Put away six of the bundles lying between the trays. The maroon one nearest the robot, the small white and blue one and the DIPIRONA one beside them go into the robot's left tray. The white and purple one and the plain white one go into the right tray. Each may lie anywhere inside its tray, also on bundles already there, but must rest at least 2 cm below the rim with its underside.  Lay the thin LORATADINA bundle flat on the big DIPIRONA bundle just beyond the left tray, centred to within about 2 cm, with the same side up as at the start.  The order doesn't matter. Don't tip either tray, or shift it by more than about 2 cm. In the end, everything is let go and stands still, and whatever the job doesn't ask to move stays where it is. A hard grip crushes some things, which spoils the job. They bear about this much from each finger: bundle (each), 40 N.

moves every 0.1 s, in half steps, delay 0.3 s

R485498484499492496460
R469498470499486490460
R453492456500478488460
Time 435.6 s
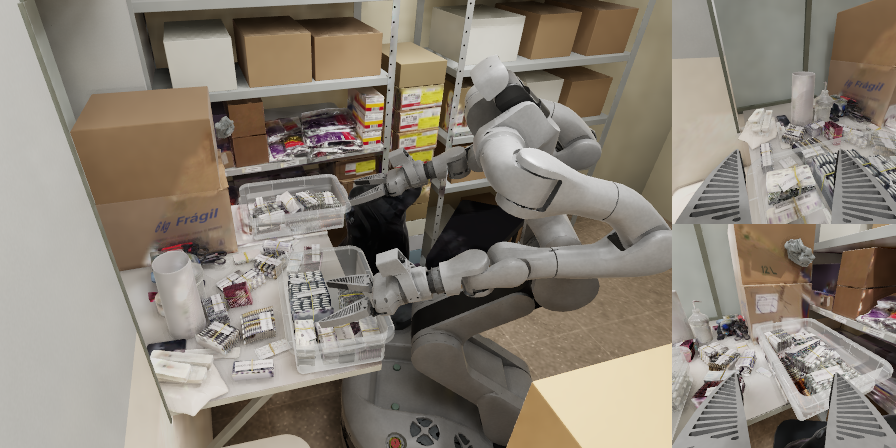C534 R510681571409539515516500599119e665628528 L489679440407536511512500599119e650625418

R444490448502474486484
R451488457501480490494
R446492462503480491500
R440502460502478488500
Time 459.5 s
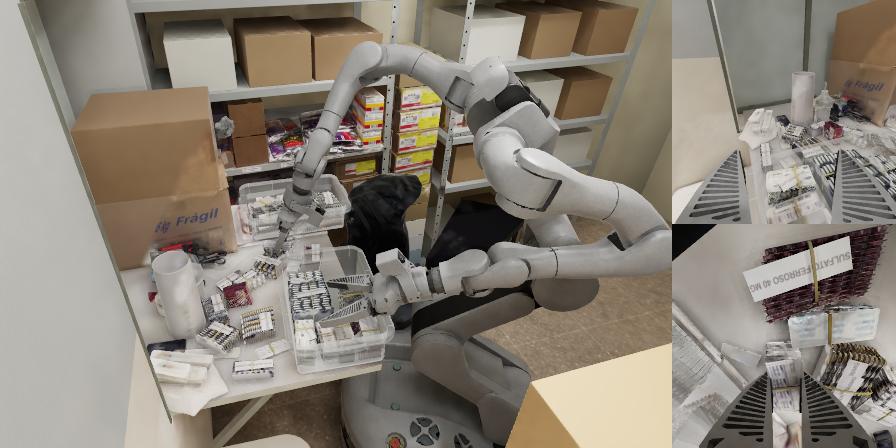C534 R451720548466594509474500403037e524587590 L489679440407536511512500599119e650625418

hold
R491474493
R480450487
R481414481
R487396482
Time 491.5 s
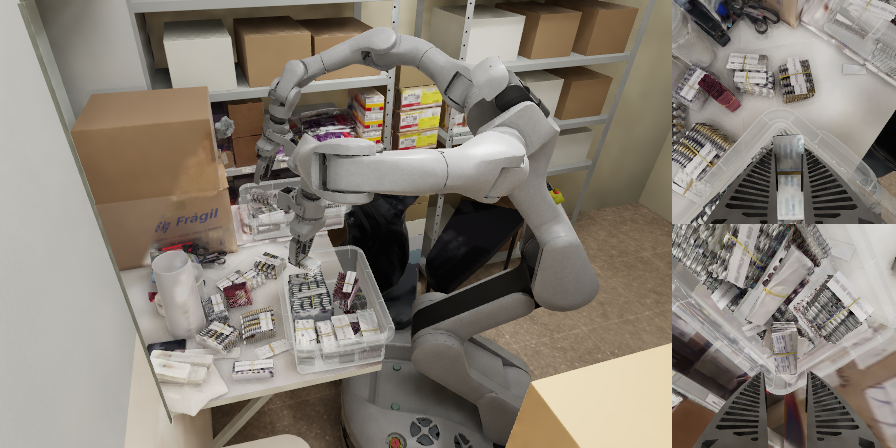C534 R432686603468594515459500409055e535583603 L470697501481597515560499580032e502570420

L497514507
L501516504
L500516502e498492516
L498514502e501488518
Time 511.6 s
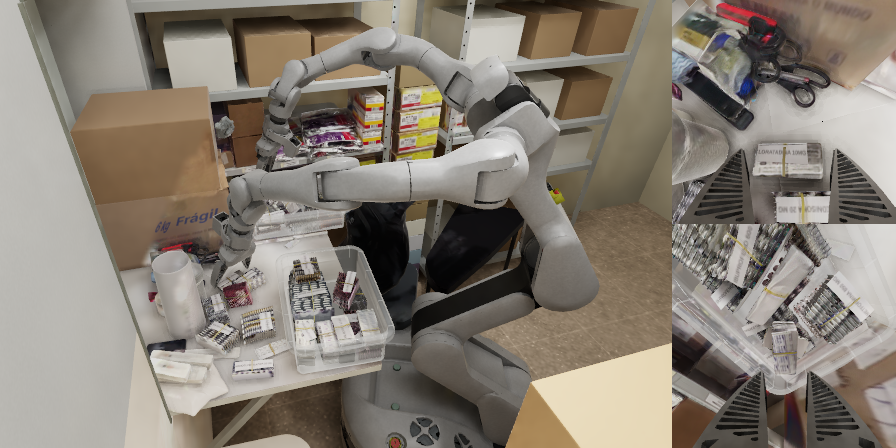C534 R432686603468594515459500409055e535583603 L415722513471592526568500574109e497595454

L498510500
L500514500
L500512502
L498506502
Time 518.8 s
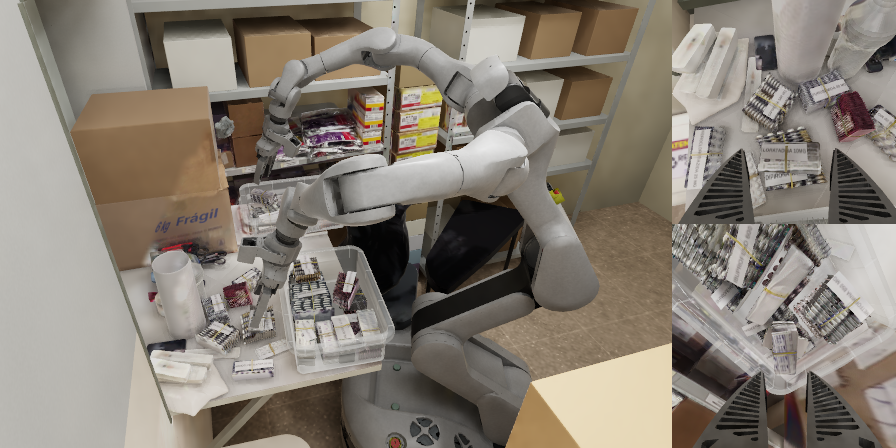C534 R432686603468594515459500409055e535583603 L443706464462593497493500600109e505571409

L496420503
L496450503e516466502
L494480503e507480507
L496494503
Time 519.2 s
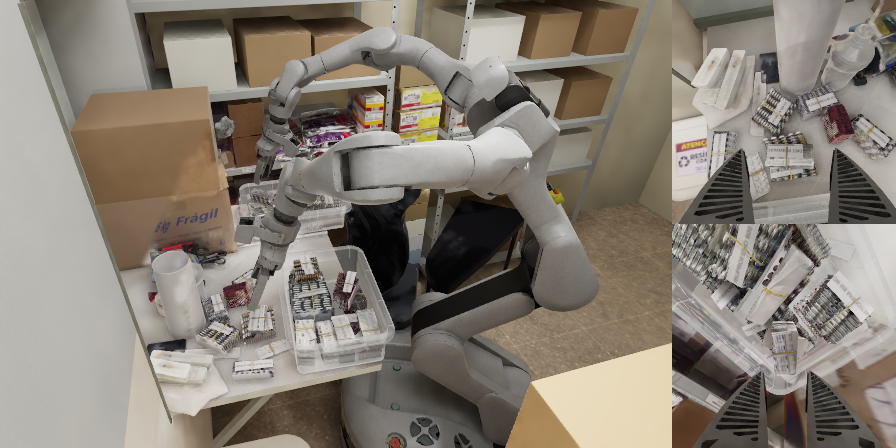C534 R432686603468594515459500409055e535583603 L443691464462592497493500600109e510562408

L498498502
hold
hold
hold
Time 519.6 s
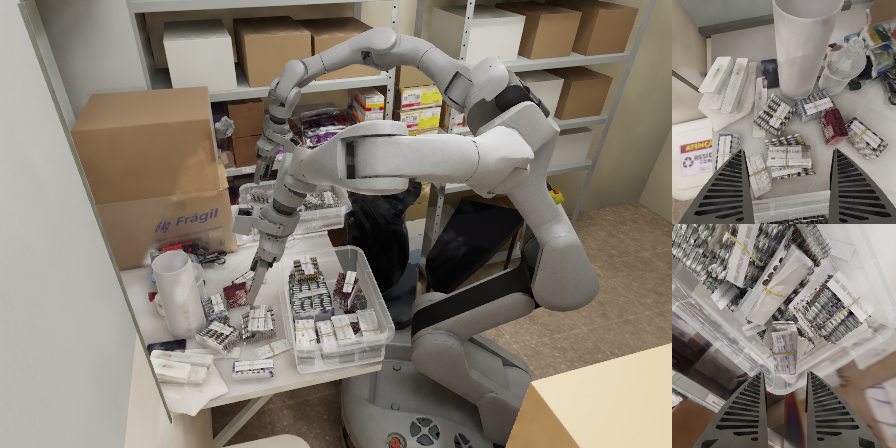C534 R432686603468594515459500409055e535583603 L443687464461592497493500600109e512558408

hold
hold
hold
hold
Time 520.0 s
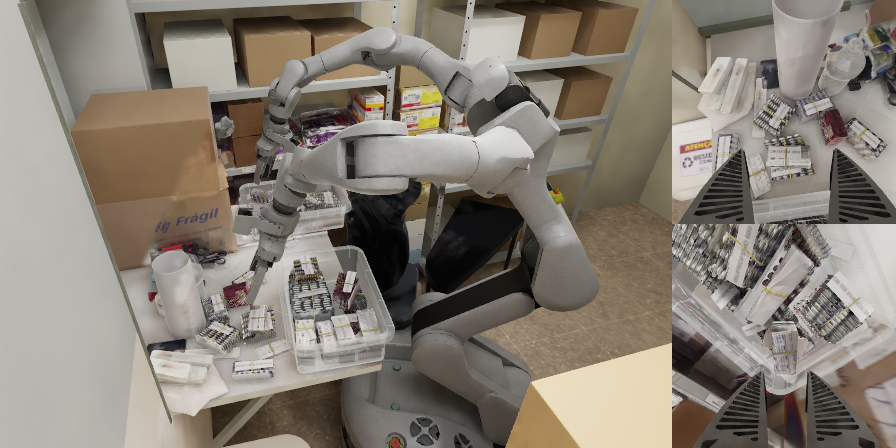C534 R432686603468594515459500409055e535583603 L443687464461592498493500600109e512558408

hold
hold
hold
hold
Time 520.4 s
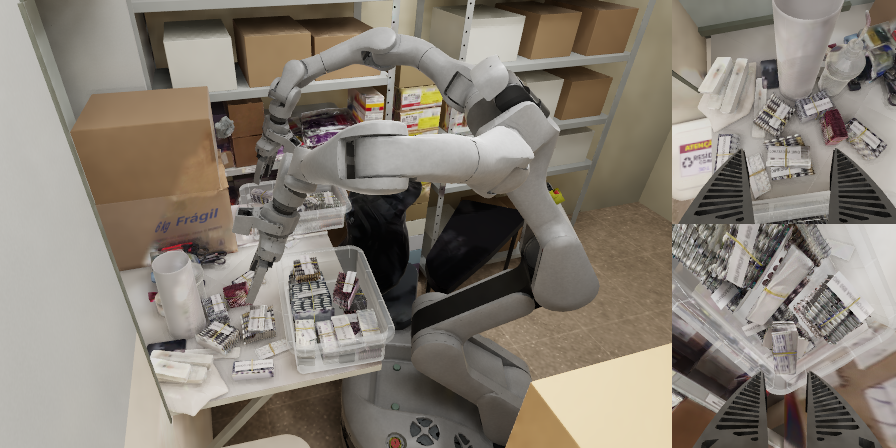C534 R432686603468594515459500409055e535583603 L443687464461592498493500600109e512558408

hold
hold
hold
hold
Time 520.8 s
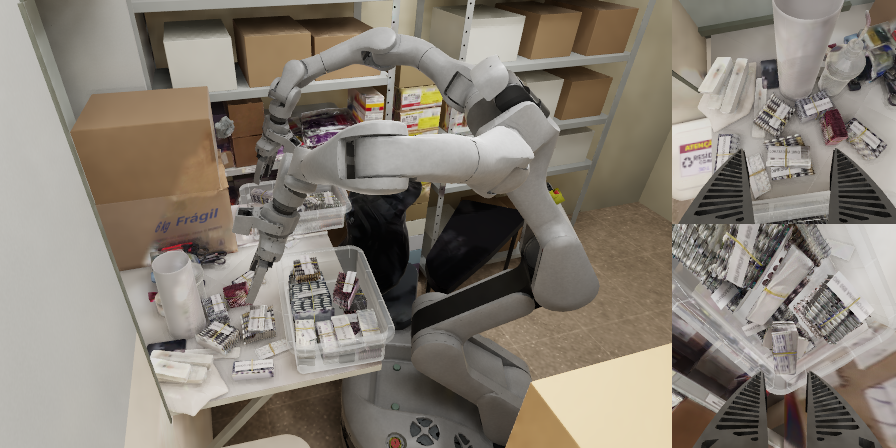C534 R432686603468594515459500409055e535583603 L443687464461592498493500600109e512558408

done
